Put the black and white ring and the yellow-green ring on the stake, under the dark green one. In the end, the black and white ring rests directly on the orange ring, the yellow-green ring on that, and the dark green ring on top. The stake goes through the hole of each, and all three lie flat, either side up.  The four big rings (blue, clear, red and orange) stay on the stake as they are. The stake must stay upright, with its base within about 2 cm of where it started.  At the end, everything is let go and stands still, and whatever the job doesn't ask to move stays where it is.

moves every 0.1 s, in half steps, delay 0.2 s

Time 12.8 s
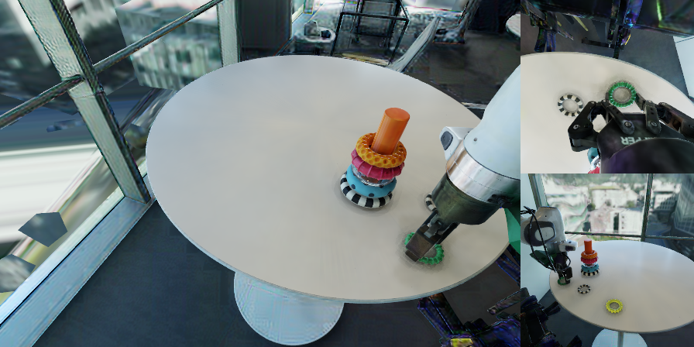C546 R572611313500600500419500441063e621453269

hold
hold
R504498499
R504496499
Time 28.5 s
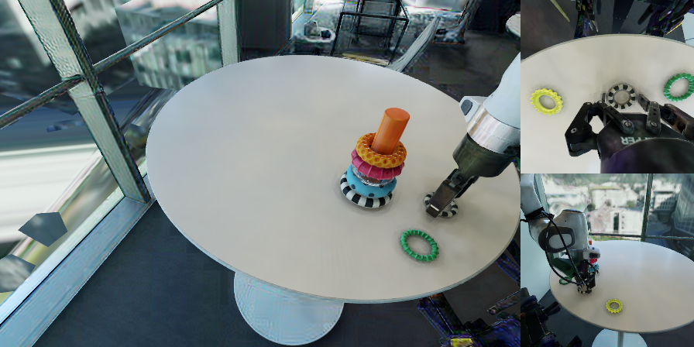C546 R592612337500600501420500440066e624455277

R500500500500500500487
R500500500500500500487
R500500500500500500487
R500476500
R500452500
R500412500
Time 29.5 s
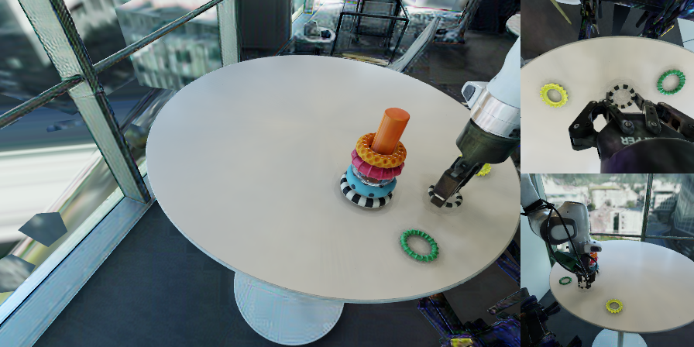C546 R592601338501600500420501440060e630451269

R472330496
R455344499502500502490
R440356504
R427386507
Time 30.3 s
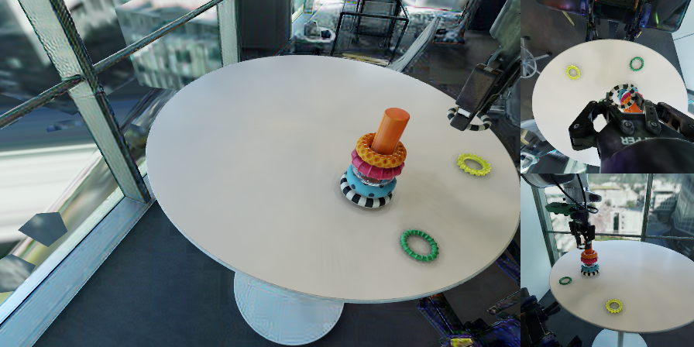C546 R579560341500600502419501441060e640447250

R401486523
R423494517
R429502516
R436506513
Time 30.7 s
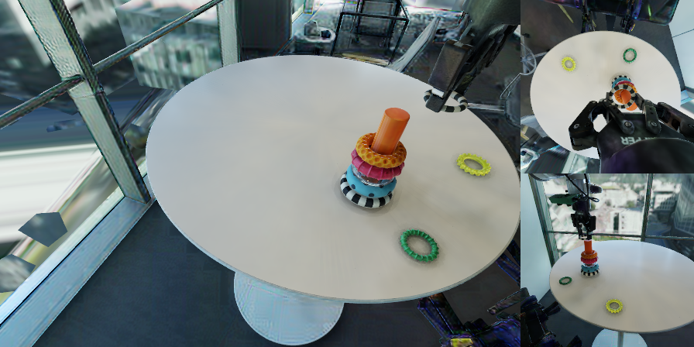C546 R569557344500600502419502441060e637447253

R439508510
R443506507
R456512503
R467516499
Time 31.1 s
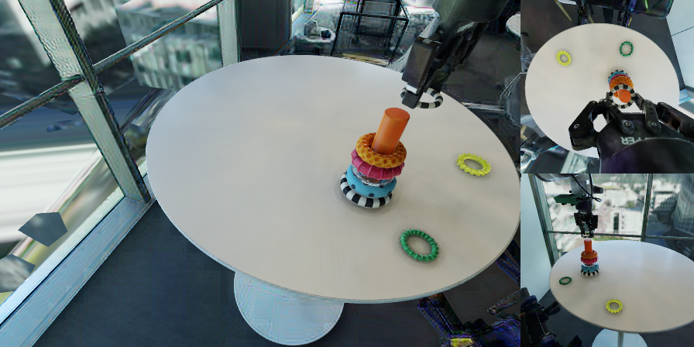C546 R562557347501600502419501441060e633448258

R476520497
R478520498
R478520498
R478520499
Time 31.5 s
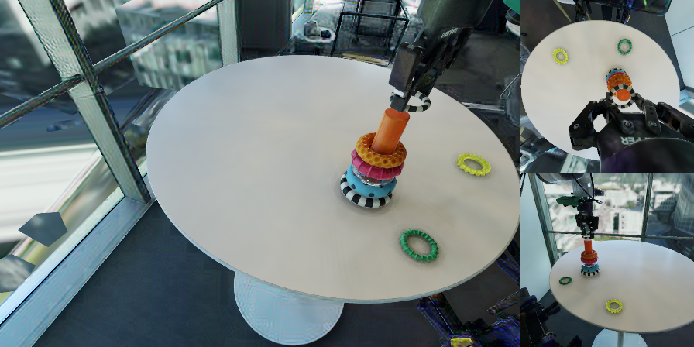C546 R559560347501600501419501441060e630449261

R476518499
R475512501
R477508501
R477504501
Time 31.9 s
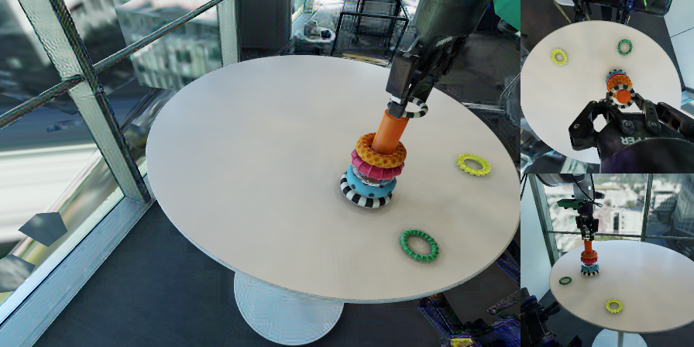C546 R559562347502600499419501441060e629449262

R480502500
R480502500
R480502500
R482502498
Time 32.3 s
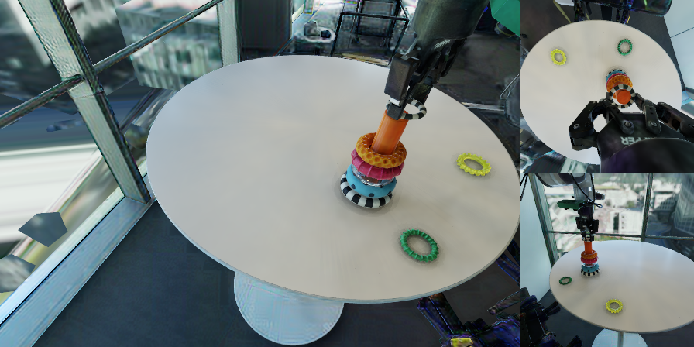C546 R559563347502600499419501441060e629449263

R488502498
R494502499
hold
hold
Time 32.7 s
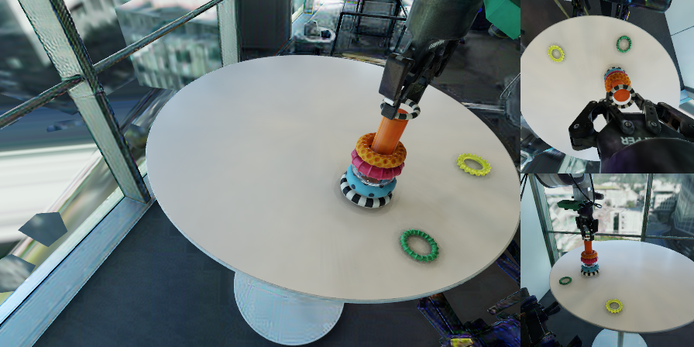C546 R556563347501600501420501440060e628449263

hold
hold
hold
hold
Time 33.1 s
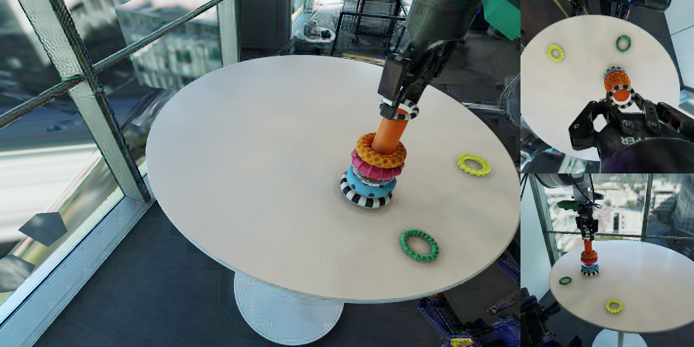C546 R556563347500600501420501440060e628450263

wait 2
R502504498
R502508498498500500490
R502514498
R502520498
R502520500
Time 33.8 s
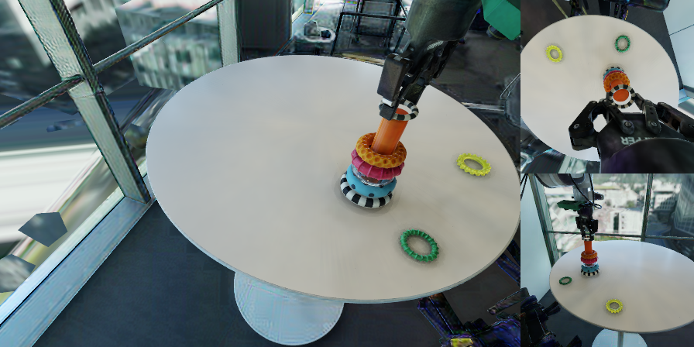C546 R556563347500600500419500441060e628450263

R502522500
R502522498
R504520499
R504520499
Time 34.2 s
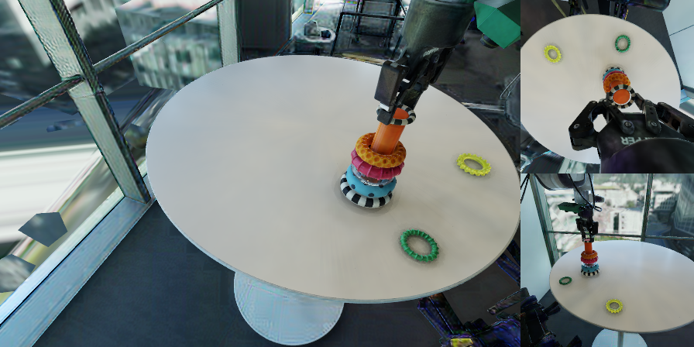C546 R556566347500600500419500441060e627450264

R504520499
R504518499
R505520497
R505520497
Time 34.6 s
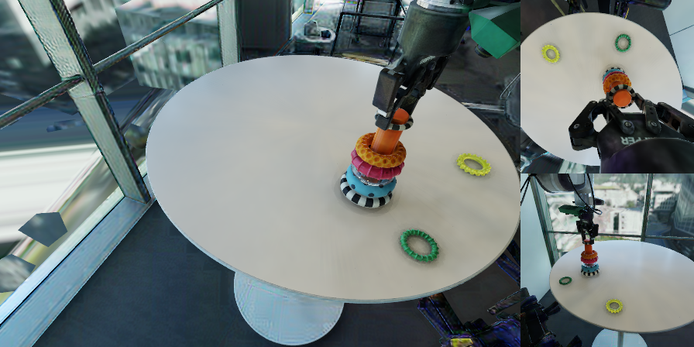C546 R556568347500600499419500441060e627450265

R505518497
R505520497
R505520497
R505520497
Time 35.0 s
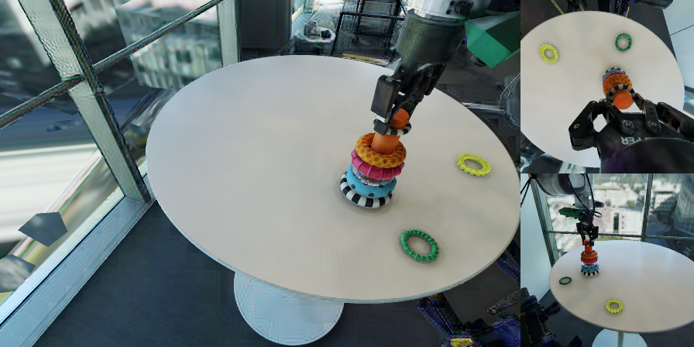C546 R556571347500600499419500441060e626451266

R505520497
R504522499
R504520499
R504520499
